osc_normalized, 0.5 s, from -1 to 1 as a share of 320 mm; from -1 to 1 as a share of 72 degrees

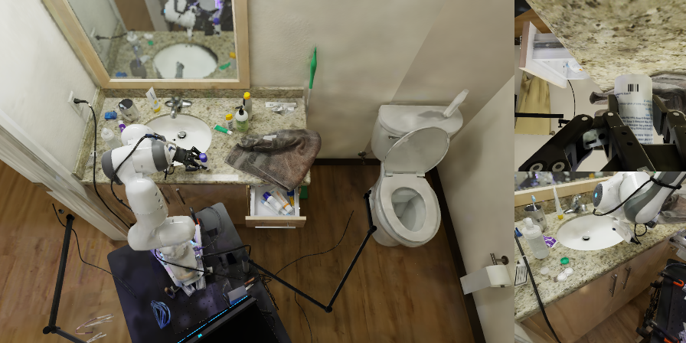R 284 330 59, 71 -50 -49, 57 82 -1, 35. Camera 160 -505 1518, 21 41 -89, 89 -45 0

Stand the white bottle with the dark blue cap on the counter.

[0.003, -0.001, -0.061, 0.000, 0.000, 0.000, 1.00]
